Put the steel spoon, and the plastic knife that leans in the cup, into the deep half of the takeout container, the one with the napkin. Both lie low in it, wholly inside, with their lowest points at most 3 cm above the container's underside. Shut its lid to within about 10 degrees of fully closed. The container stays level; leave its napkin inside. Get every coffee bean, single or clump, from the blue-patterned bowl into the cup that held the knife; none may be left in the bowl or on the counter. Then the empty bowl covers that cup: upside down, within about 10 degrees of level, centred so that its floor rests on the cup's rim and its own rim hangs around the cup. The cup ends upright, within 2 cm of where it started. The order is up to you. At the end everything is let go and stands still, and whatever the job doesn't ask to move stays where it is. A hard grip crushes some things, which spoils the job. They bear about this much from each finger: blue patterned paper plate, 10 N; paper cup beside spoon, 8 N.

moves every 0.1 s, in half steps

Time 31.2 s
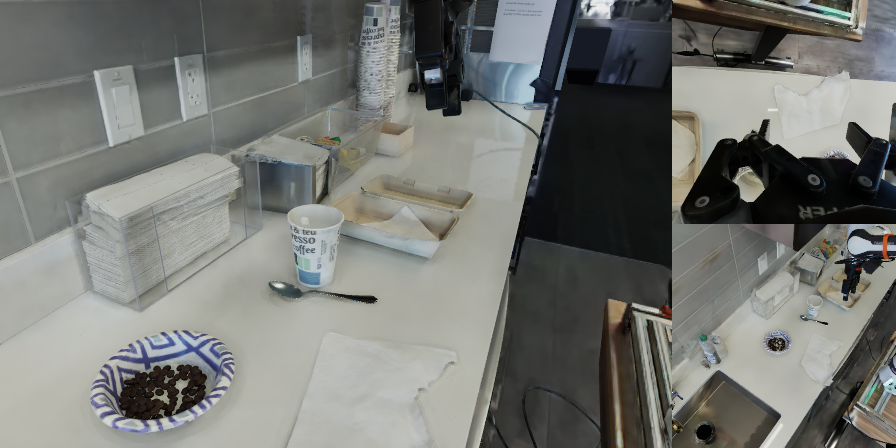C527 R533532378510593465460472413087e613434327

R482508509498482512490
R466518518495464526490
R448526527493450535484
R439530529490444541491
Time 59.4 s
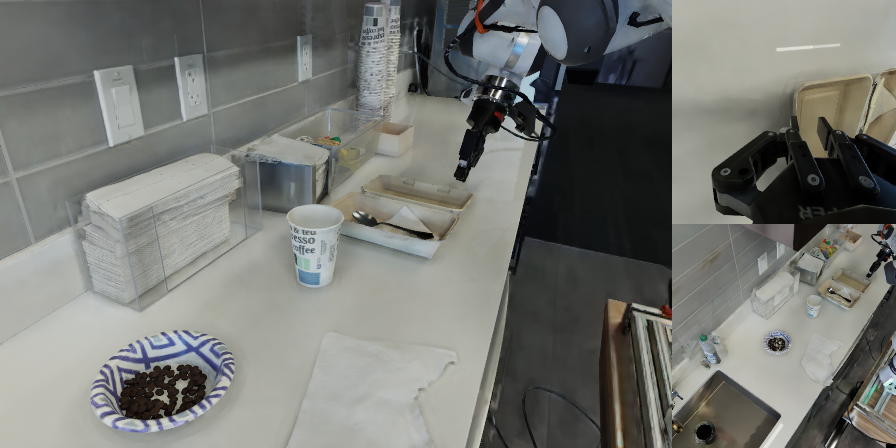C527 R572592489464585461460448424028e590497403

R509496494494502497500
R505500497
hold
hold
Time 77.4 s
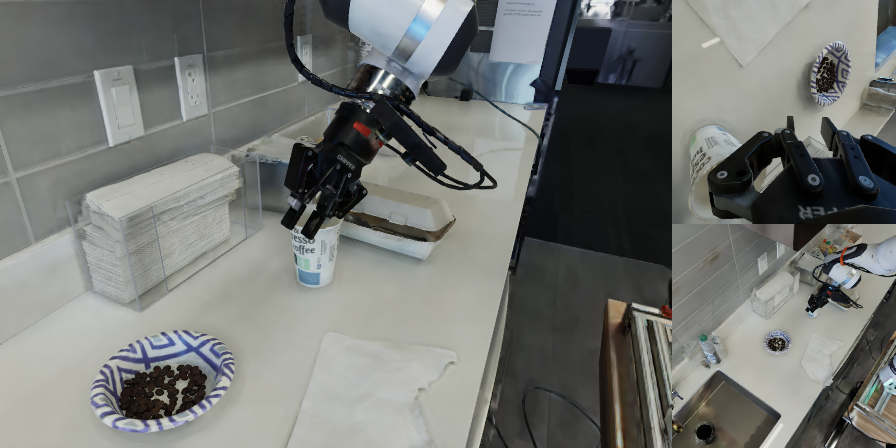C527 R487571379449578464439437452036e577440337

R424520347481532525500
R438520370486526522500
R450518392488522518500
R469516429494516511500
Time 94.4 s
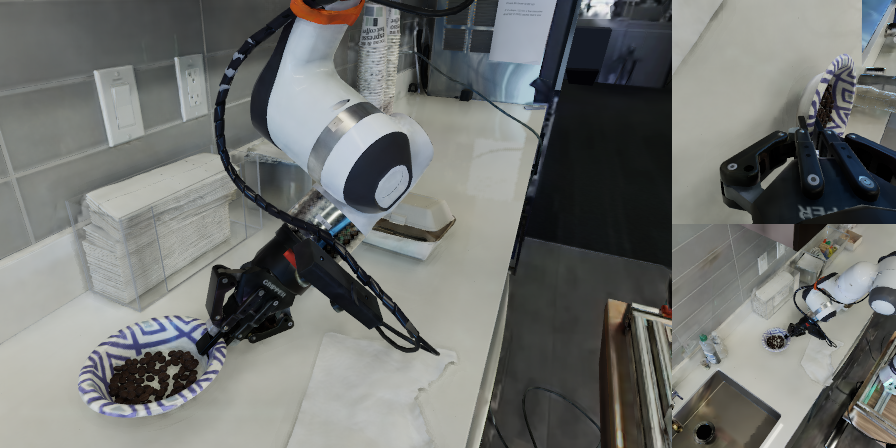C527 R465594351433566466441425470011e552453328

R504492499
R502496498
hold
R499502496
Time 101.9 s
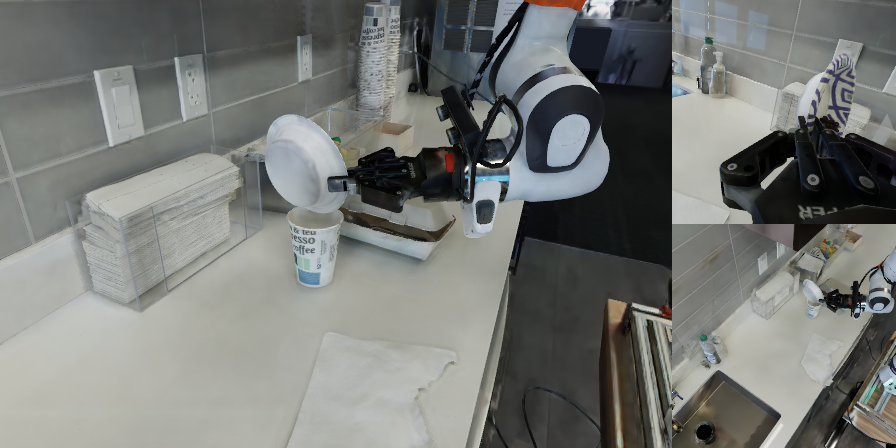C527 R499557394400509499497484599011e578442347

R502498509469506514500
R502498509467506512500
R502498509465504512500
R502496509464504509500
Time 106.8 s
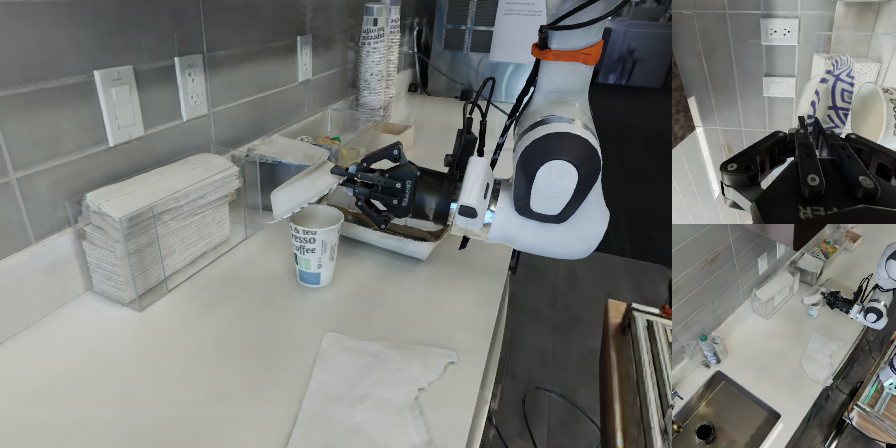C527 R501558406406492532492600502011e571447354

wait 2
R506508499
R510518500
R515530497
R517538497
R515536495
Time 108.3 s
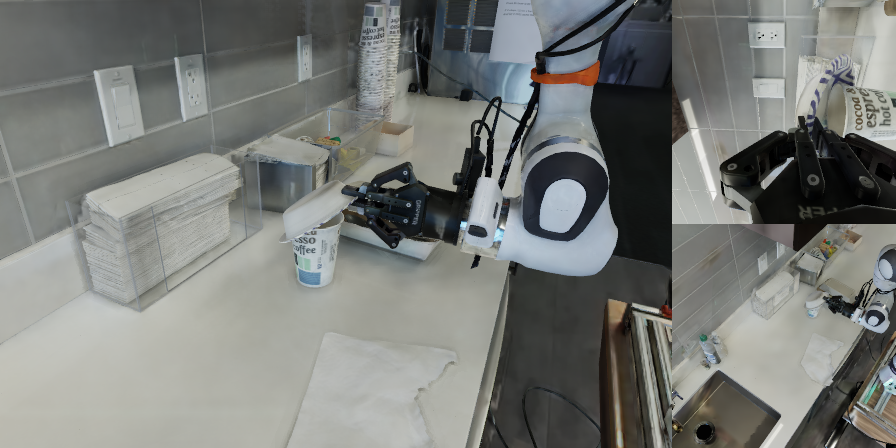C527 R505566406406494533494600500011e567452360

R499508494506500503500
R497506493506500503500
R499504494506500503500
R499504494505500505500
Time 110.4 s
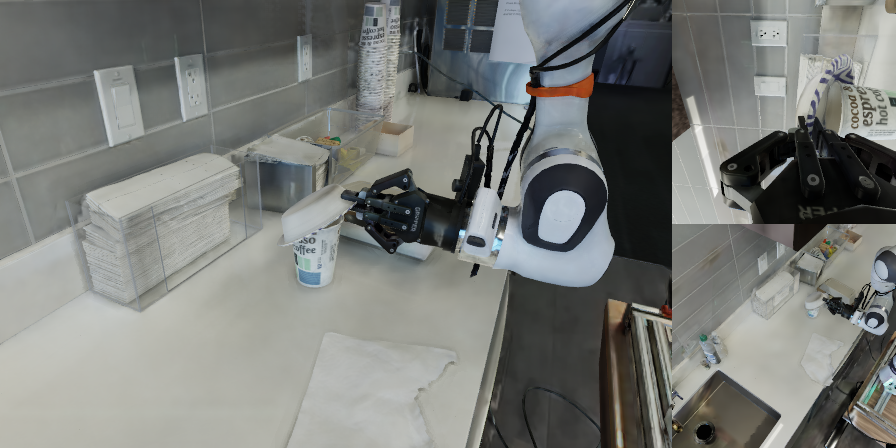C527 R505568405406491532491600503012e565455362

R509502498500500498507
R511504496500500498515
R513506494500500498509
R515508495500500500519
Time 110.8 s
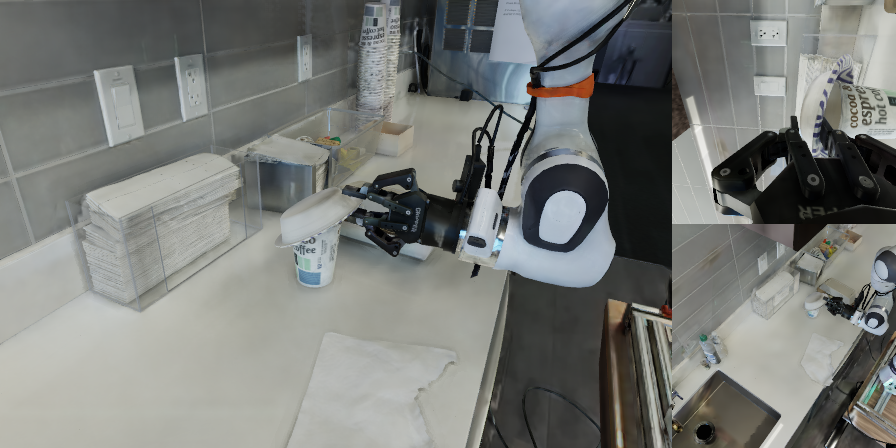C527 R505568405406491532492600503029e565455363

R517510495500500500512e507506516
R519512496500500500521e506510522
R518516493500500500513
R516520491500498500523
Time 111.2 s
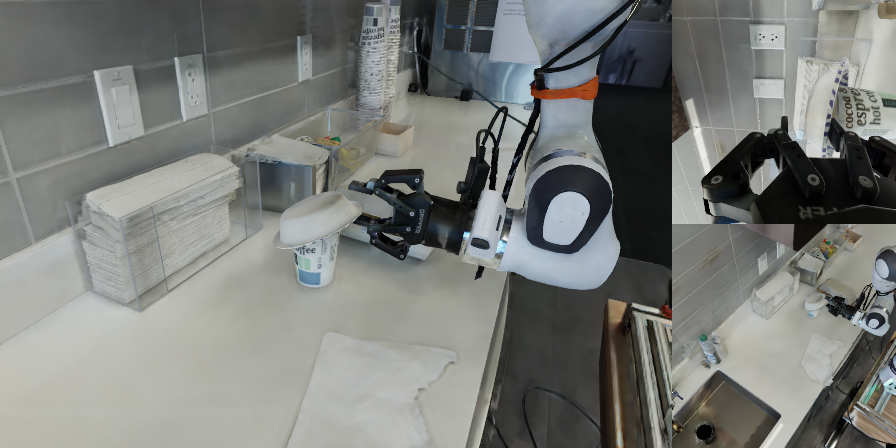C527 R506569405406492534492600502050e566456364

R512522488502496500515
R511526488502496500520
R511528488502496500513
R512528490500496500505
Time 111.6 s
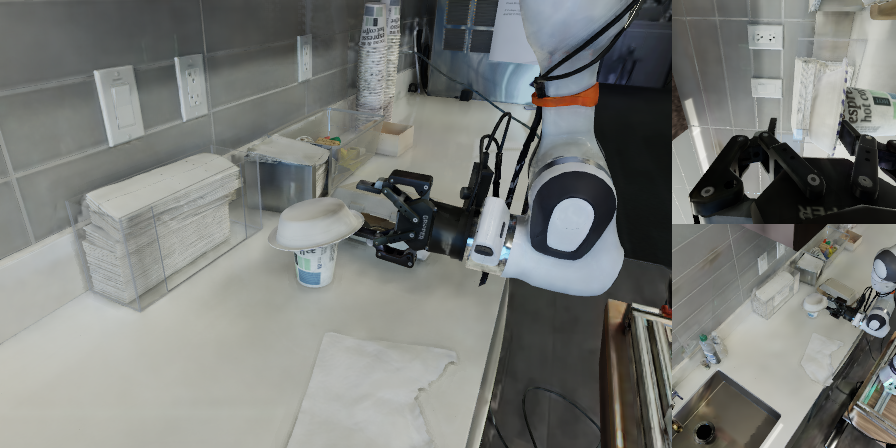C527 R508571404406492534492600503072e565457365

R512526490
R516522491
R523518488
R531514486
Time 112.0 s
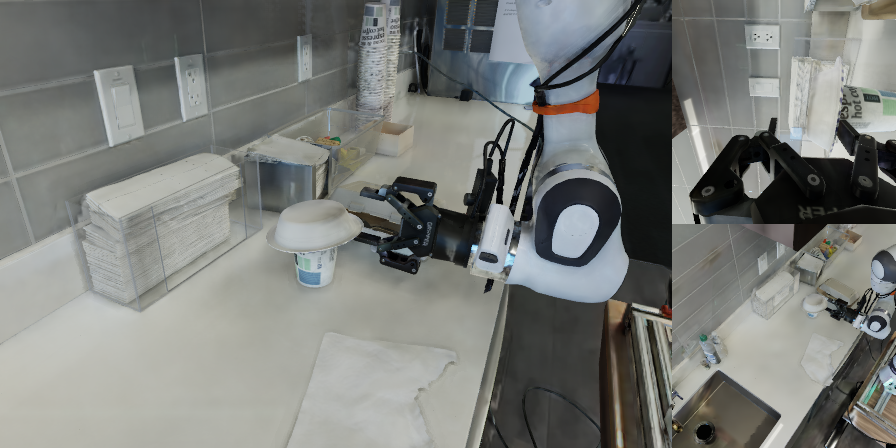C527 R509573403406492534493600502071e564459367

R540510485e510518531
R544508484e513514529
R537504489
R533504488
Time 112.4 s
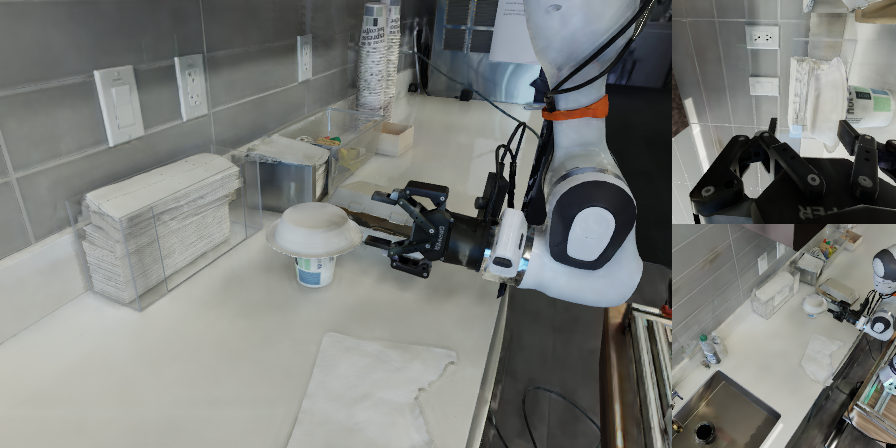C527 R514574402406492534493600502071e566460370

R527504487
R527504485
R529504485
R531504488
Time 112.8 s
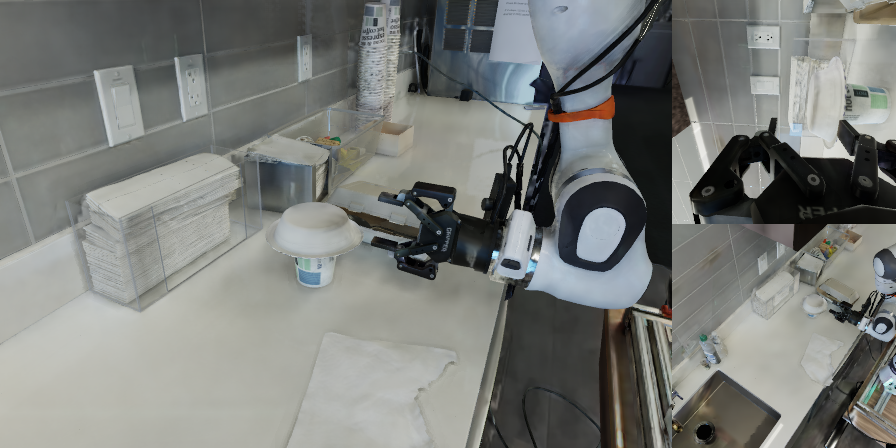C527 R516574401406492534492600502071e566460371

R529504489
R524504490
R518504491
R514504492
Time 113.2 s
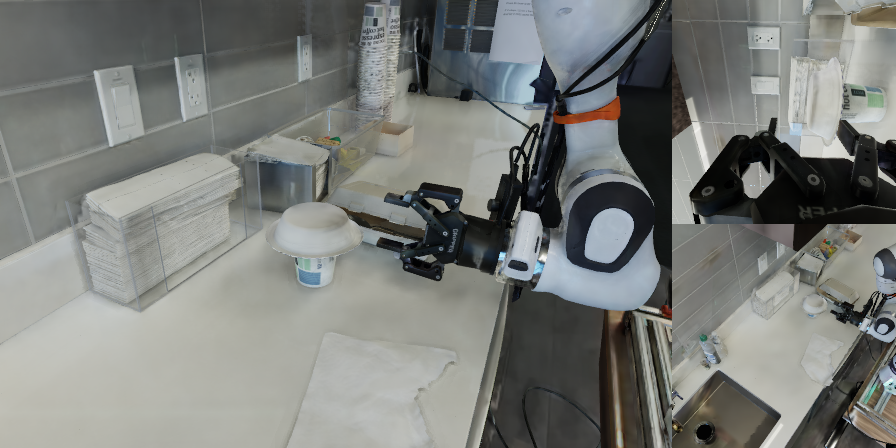C527 R518574401406492534493600502071e566461371

R512504492
R511504494
R511504494
R511504496
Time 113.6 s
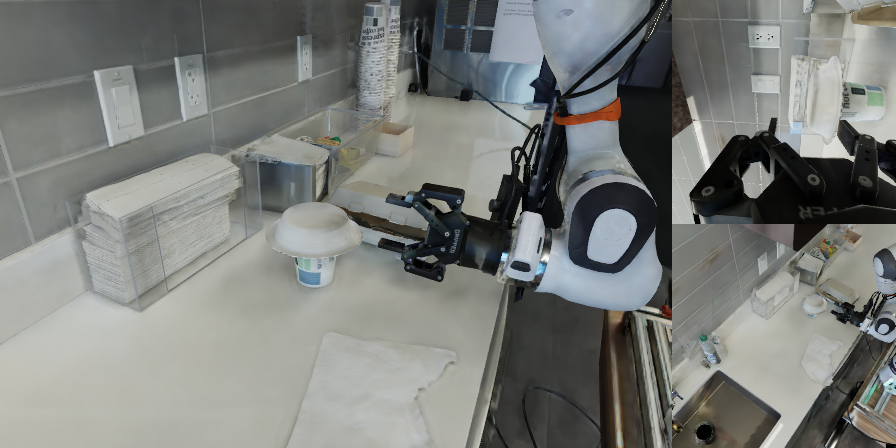C527 R518574400406492533492600503071e566461372

R509504498
R504502499
hold
hold
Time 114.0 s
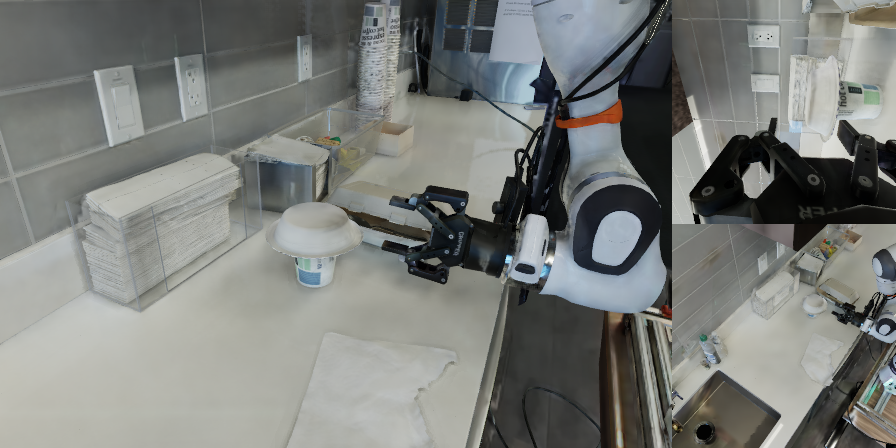C527 R519574400406492532492600502071e566462372

hold
hold
hold
hold
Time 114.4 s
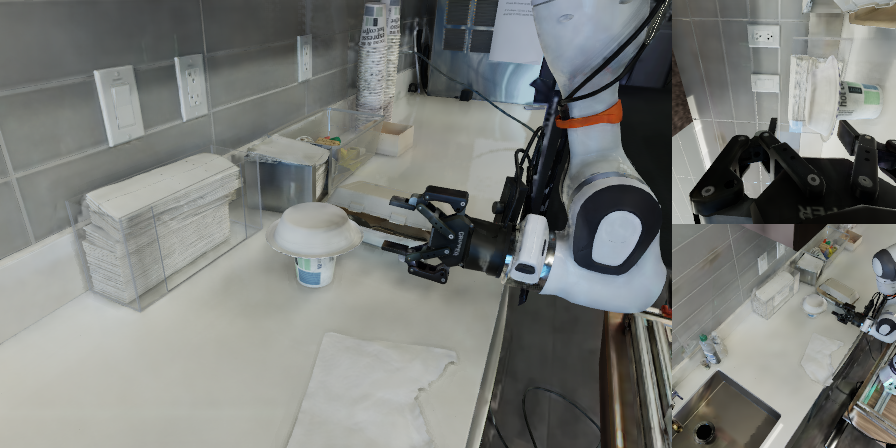C527 R519574400406492532492600503071e566462372

hold
hold
hold
hold
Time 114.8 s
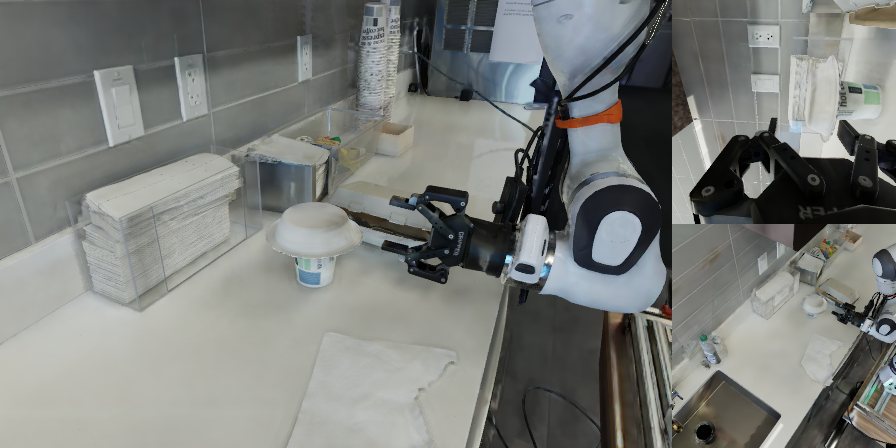C527 R519574400406492532492600503071e566462372

hold
hold
hold
hold
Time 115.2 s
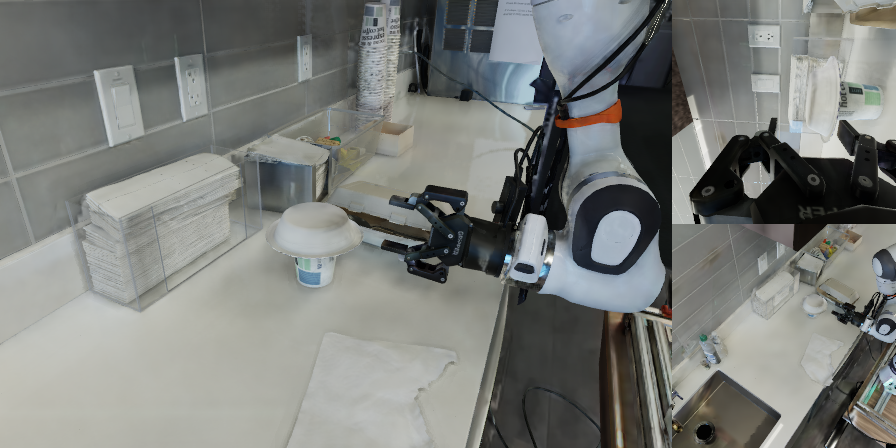C527 R519574400406492532492600503071e566462372

done
